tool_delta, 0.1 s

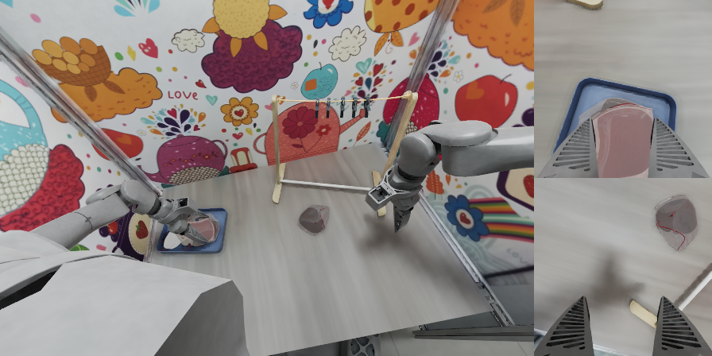R 286 688 325, 2 100 3, -45 -2 89, 118. L -361 781 348, 33 94 7, 19 0 -98, 98. Base. Head 15 55. Camera 818, -11 80 59, 99 14 0

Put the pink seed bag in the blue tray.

R500500500500500500502 L501497502500500500495
